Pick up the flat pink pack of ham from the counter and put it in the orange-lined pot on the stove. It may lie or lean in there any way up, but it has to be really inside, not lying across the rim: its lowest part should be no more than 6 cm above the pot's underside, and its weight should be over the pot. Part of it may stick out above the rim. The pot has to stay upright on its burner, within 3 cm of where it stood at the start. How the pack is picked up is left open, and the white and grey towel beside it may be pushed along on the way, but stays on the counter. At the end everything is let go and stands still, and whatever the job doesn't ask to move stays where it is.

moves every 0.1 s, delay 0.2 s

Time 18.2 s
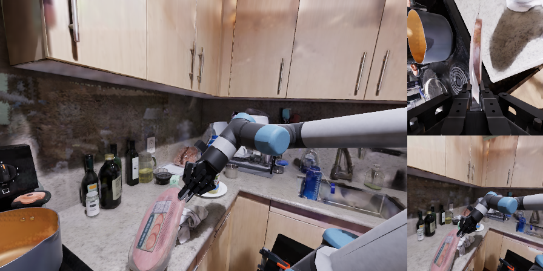C509 R490564357439572467564569533009

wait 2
R497494500
R493487499501499499491
R483469496501498498491
R473452492502497497491
R459437488502496496491
R448427485502496495491
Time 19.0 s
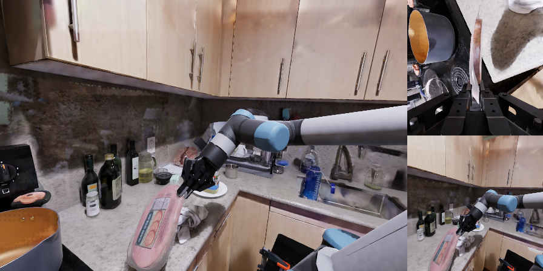C509 R488561357440573467564569534009

R437426482502495495491
R428428479502495495491
R419436476503495495491
R411445474503496496491
R405457472502496496491
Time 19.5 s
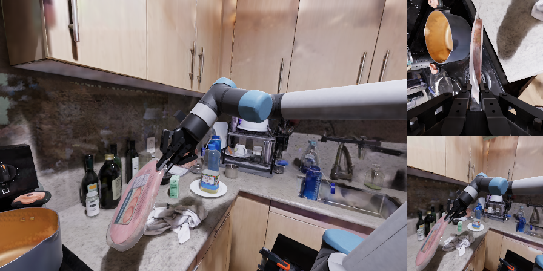C509 R473540353445576466565565539009

R400468471502497497491
R396479470502497497491
R394488469502497497491
R393494468502498498491
R393499468501498498491
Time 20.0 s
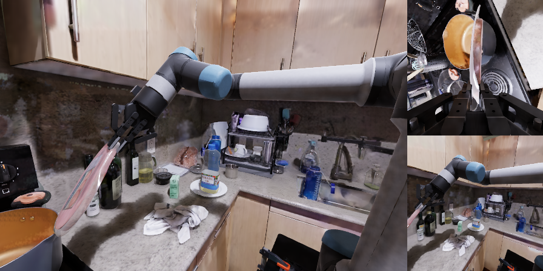C509 R442526345449579466566561543009

R403512471502498497491
R414523474502498496491
R436540481504498494491
R455552486504499494491
R473561492505499493491
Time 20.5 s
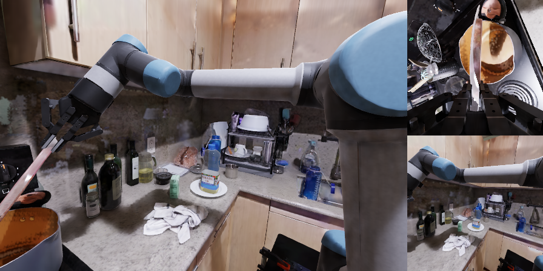C509 R413528337453582467567558546009

R486566495505500493491
R494569498505500493491
R499572499505500492491
R500565499504500493491
R501557499504500494491
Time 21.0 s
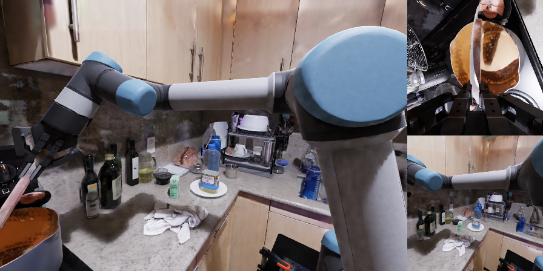C509 R407546336459586471571550549009

R501541499503500495491
R501528498502500497491
R501518498
R500511498
R500508498
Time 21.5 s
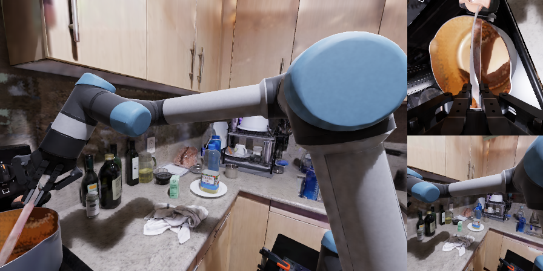C509 R407558336463589474573545551009

R500507498
R500506498
R500504499
R500502499
hold
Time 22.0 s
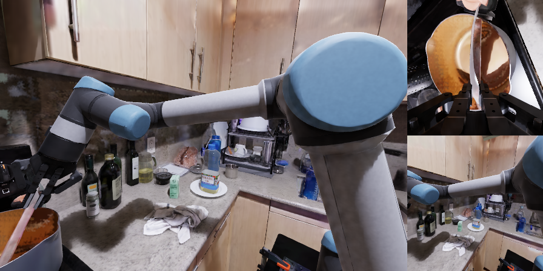C509 R407560335463589474573545551009

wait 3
R500500500
R500501500
R500502500
R500503500
R500503500
R500503500
R500503500
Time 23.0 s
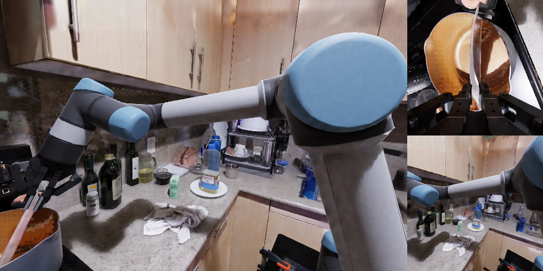C509 R407561335463589474573545551009

R500504500
R500504500
R500505500
R500500500
hold
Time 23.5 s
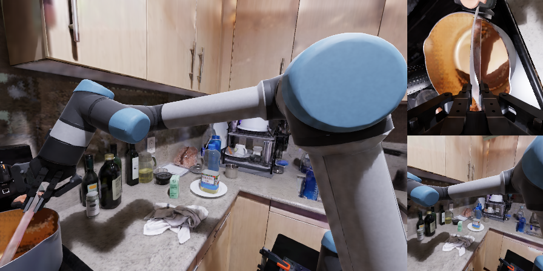C509 R407561335463589474573545551009

hold
hold
R501499500500500500533
R501499500500500500533
R501499500500500500533
R501499500500500500533
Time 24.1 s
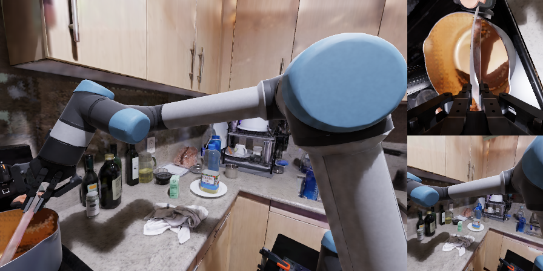C509 R407561335463589474573545551009

R501499500500500500524
R501499500500500500509
hold
hold
hold
